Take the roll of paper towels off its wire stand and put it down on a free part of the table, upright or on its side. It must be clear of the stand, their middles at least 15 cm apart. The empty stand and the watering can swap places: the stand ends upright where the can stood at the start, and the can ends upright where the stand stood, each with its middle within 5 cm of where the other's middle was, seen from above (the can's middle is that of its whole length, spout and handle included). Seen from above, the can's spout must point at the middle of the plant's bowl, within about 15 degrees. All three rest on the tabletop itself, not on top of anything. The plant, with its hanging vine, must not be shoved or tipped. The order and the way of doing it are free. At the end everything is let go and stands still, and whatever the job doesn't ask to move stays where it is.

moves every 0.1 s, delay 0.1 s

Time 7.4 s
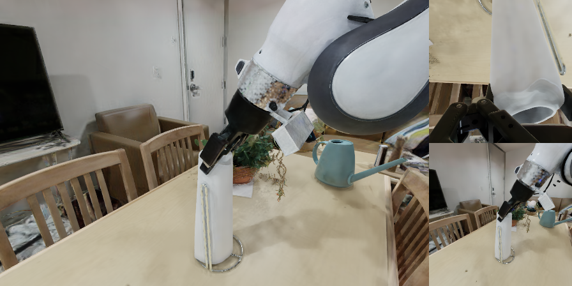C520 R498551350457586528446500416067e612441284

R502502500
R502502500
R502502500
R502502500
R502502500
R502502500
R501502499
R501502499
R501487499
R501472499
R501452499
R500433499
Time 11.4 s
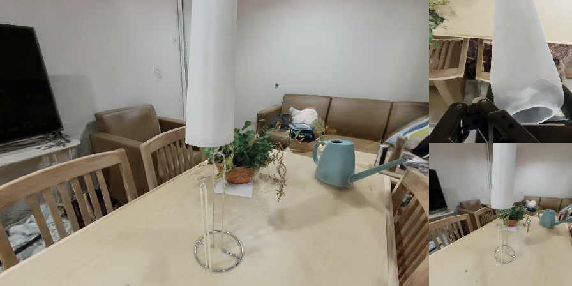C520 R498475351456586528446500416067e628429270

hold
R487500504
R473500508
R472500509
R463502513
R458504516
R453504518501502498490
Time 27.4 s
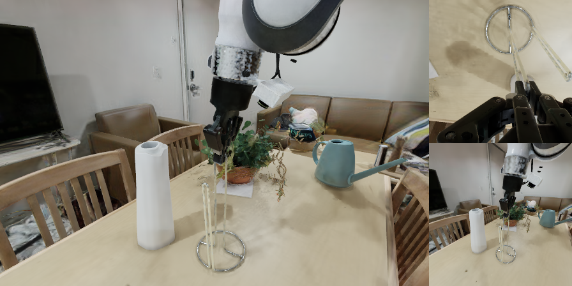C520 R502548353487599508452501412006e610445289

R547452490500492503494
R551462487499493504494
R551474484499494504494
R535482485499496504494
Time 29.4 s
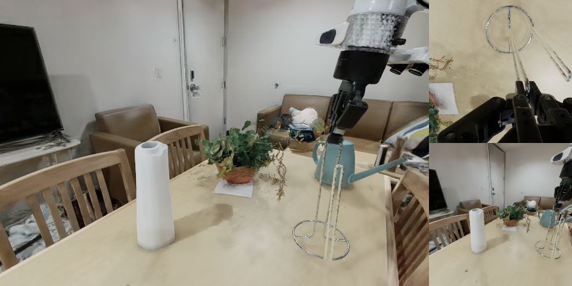C520 R563538353489599503473500404006e640426266

R531493522502498506494
R525495520502499506494
R514502516503499506494
R504505514503500506494
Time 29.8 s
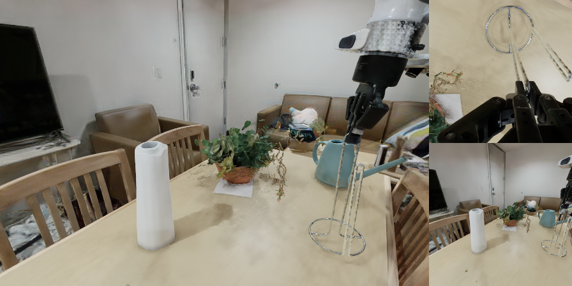C520 R575540357488599501474498403006e643425266

R497506512504500506494
R493504512503500506494
R491503514503500506494
R489501515503500506494
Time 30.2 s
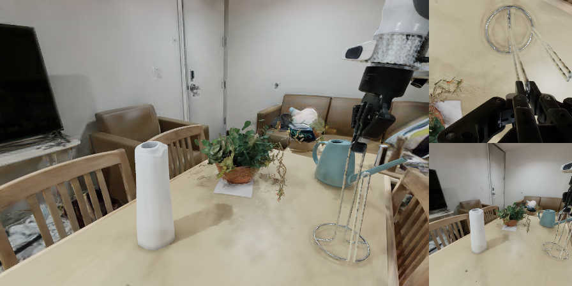C520 R578546356488599501475498403006e643426267

R488500516503500505494
R488500515504500505494
R488498515504500505494
R488497515504500505494
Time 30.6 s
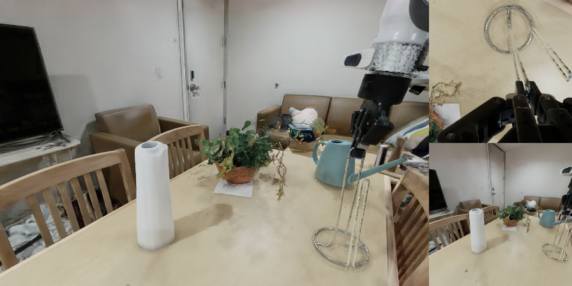C520 R578548357488599501475498403006e642426268

R488498514503500505494
R488498513503500505494
R488498513503500505494
R488498513503500505494
R488498513503500505494
R488498513503501505494
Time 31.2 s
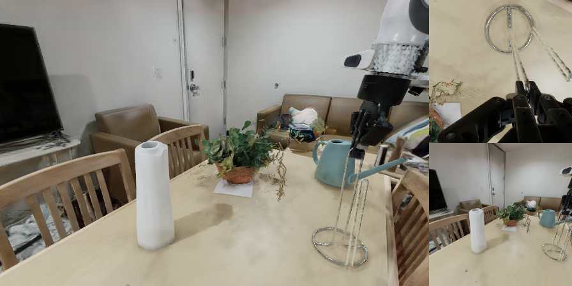C520 R578549357487599502475499403006e642426268

R490498511502501504494
R491498509502500504494
R491498509501500503494
R493497507
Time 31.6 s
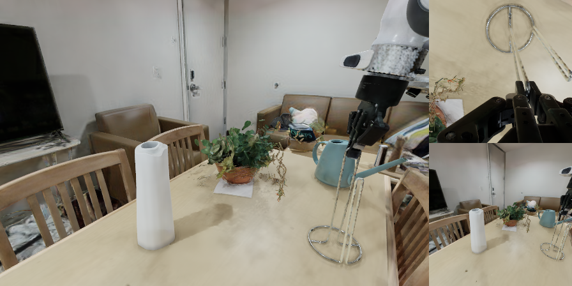C520 R577549359485599504475500403006e641426269

R494497506
R494497506
R495497505
R496497504
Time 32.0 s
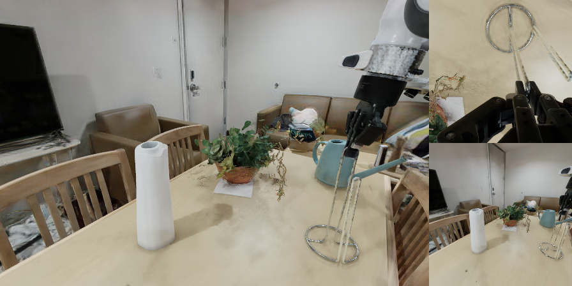C520 R576549359484599504475500403006e641426270

R497497503
R498497502
R499497501
R500497501
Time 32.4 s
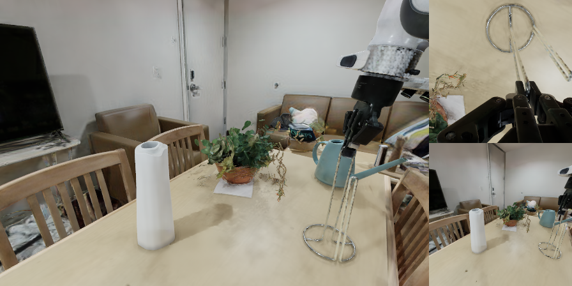C520 R575549360484599504475500403006e641427270

R501497500
R501498500
R501498499
R501498499500500500540
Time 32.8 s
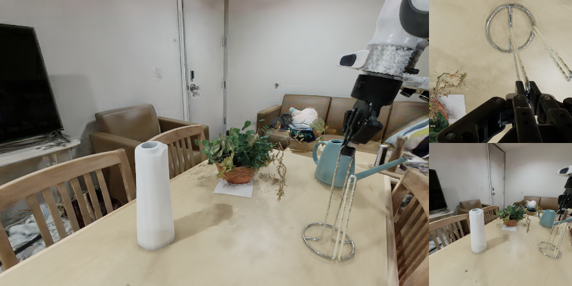C520 R575549361484599504475500403006e641427270

R501499498500500500540
R501499498500500500538
R502500497500500500530
R502501497500500500521
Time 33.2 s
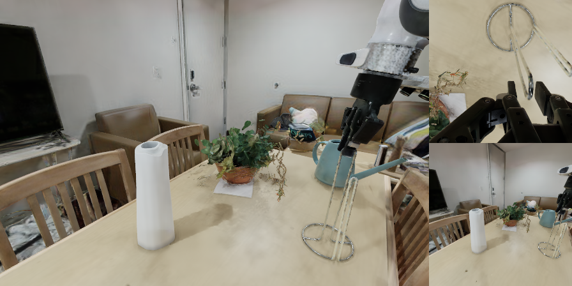C520 R575548361483598505475500403028e641427270

R502501497500500500513
R502502497500500500505
R502502497
R502501497
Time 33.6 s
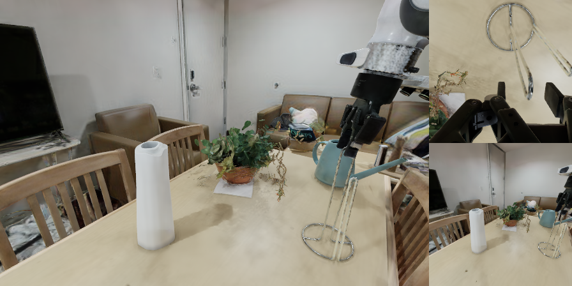C520 R575548361483598504475500403046e641426270

R501500498
hold
hold
hold
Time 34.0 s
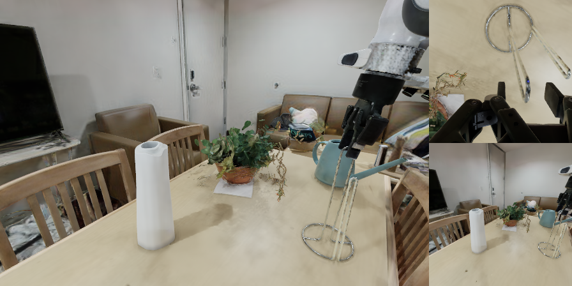C520 R576548360483599504475500403046e641426270

hold
R499485501
R499469501
R505452510500507500500
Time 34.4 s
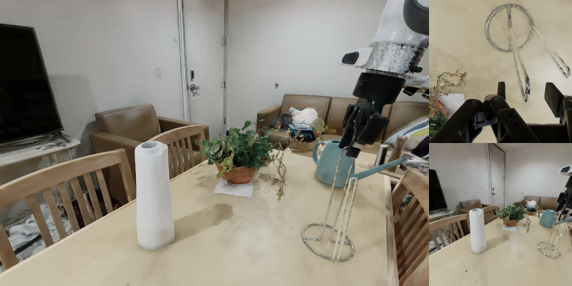C520 R575547360483598505475500403046e642426269

R511440518499514499500
R519452530498518499507
R525469539498518498507
R529486545498517497505
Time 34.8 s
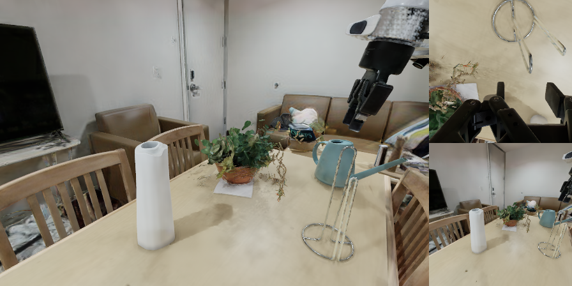C520 R577532365481598508465500406050e645425264

R523498536498512496500
R522504538497512495500
R521506541497512495500
R524506547497513495500
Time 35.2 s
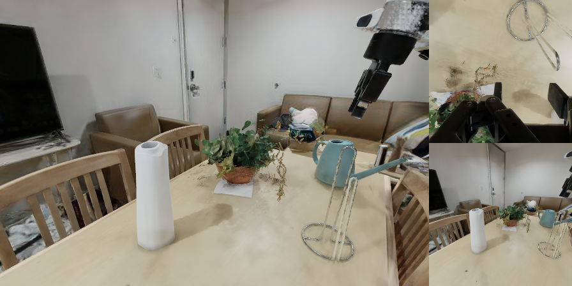C520 R584529374481598510455500411053e645425266

R520506540498511496500
R521506541498512496500
R522506543497512496500
R525505548498514495500
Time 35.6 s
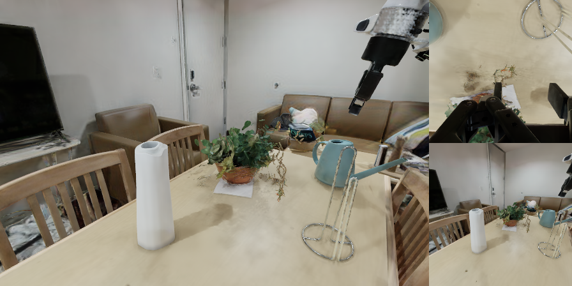C520 R590529385481598511446499416053e644427272

R521505540498511495500
R522507541497511495506
R522507543497512496506
R526507548497514496500
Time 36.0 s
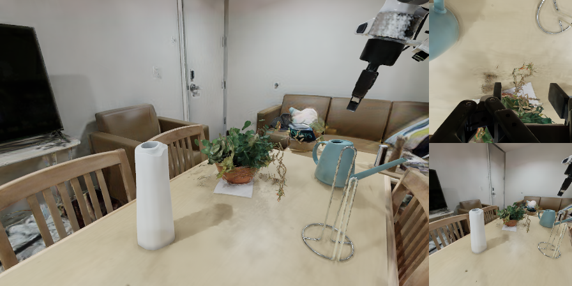C520 R595529395482598513438499422057e643429279

R522507540497511495500
R523510541497512495500
R523512543497513495500
R525513547497514495500
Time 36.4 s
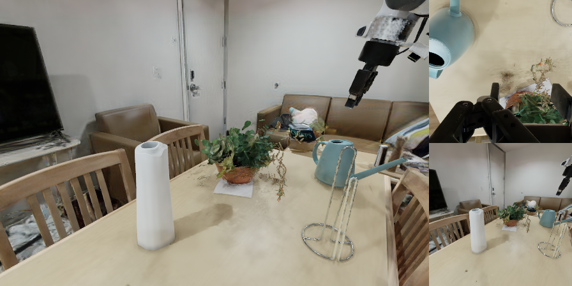C520 R601530405484598514430499428059e642431285

R522513540497511495500
R523516541497512495500
R523519542497513496500
R525522545497514496500
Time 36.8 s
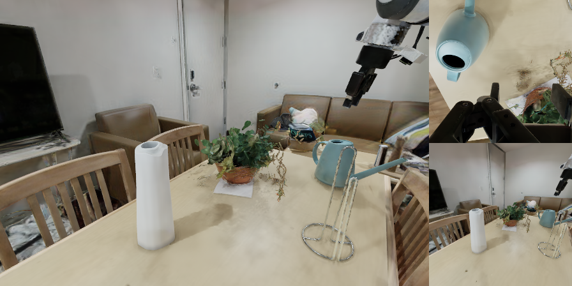C520 R607532415485598516423499436059e641435293

R521519537497511496500
R521523538497512496506
R520526539497513496506
R521528541497514496500
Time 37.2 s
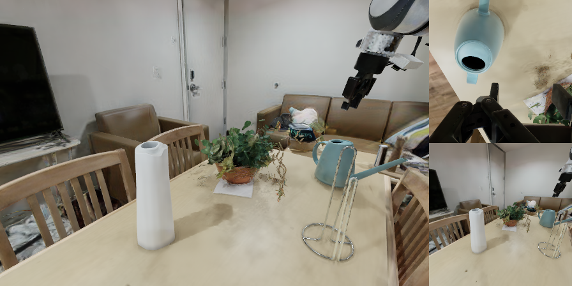C520 R612536425487598517417499444063e641440300

R518525535497511496500
R517525532497510497500
R514522529497510497500
R513520526497509497500
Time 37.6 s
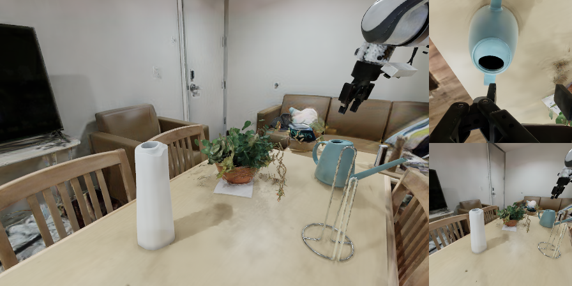C520 R617541433489598518413499451065e640446307

R511518523497508497500
R510517519497507497500
R509515516497507498500
R508514514497506498500
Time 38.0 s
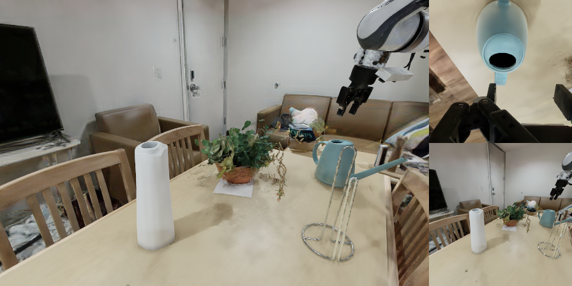C520 R620544439490598518410499456065e640450312

R507514513497506498500
R507514512497506498500
R507514512497506498500
R506513510497505498500
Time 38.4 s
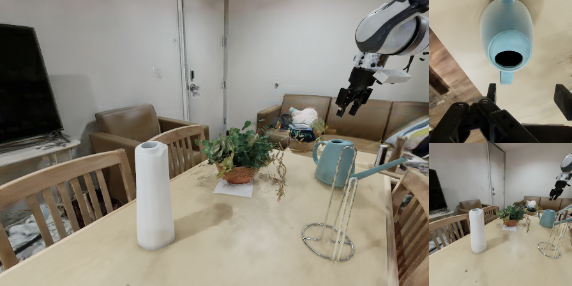C520 R621546441491598518409499459065e640452314

R504511508497504498500
R503510505497504498500
R502509504497504498500
R502509503497504498500
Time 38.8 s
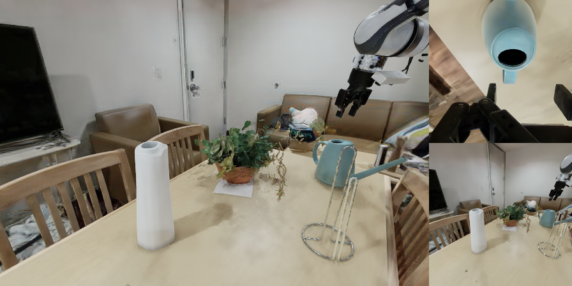C520 R622547443491598518408499460065e640454315

R503509503497503498500
R503508503498502498500
R502506503
R501503502
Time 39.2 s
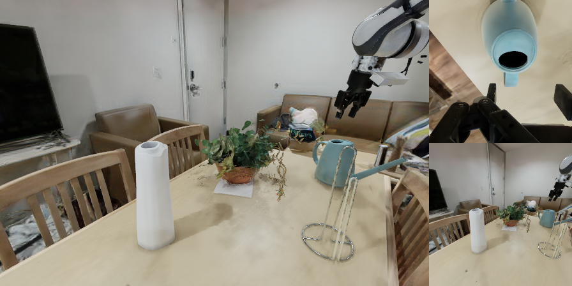C520 R622549443492598516408499462065e640455316

hold
hold
R501498499
R502499498
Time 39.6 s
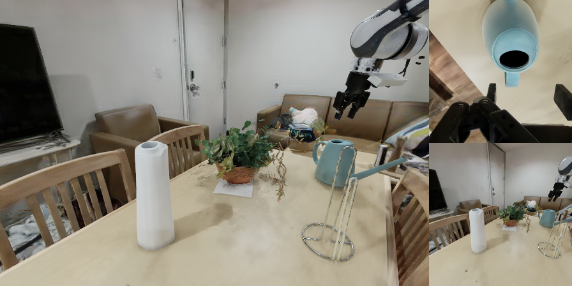C520 R622549444493598516407499462065e639457317

R502499498
R502500498
R501500498
R500500498
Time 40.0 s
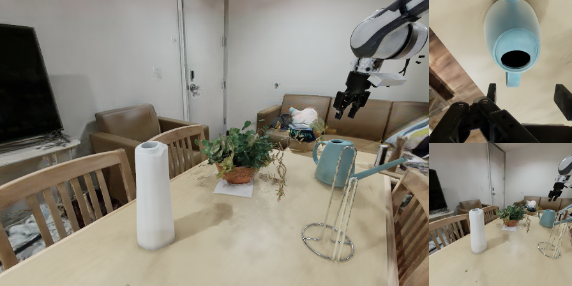C520 R623549444494598516407500462065e639456317

R500500498
R500500498
R500500498
R500500498
R500500498
R500499498
R500499498
R500499498
R500498498
R500499499
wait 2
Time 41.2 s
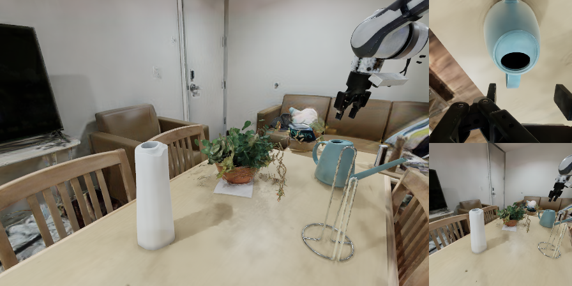C520 R623549443494599516407500462065e639456317

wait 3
R495510510
R492520518
R489532527
R487540535
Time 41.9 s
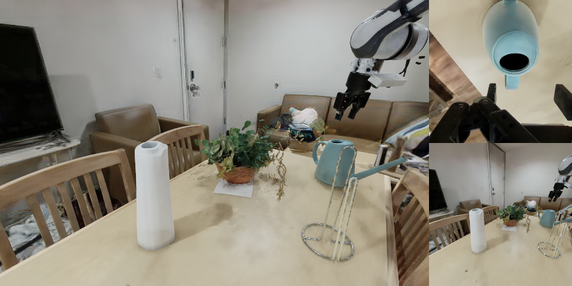C520 R622551444493599515408500462065e639457318

R489535533
R489537535
R489538536
R491530531
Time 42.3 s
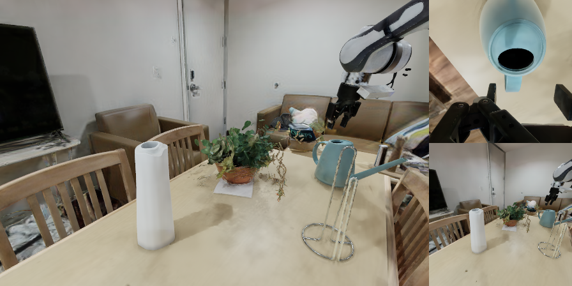C520 R619560449494599515408500462065e637466323

R493533527
R495534523
R497527518
R497527516
